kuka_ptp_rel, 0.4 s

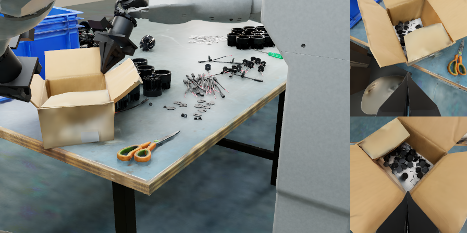R joints -32 -23 45 82 7 -28 67, 583 43 115, -2 65 -76, 100 2 0, 0. L joints 22 71 -45 -98 34 21 44, 522 330 138, 25 -57 -78, -91 -42 2, 0. Camera -167 820 426, 52 -76 -39, -83 -56 0

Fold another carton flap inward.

L: PTP_REL {A1 9.16, A2 -7.03, A3 -2.61, A4 13.37, A5 -9.14, A6 -7.34, A7 14.66}
